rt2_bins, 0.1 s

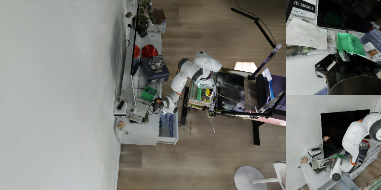R 447 319 546, 73 -39 -56, -19 -90 39, 22. Camera 308 1256 2320, 13 -49 -87, -97 -25 0

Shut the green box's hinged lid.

0 131 126 126 128 127 128 190
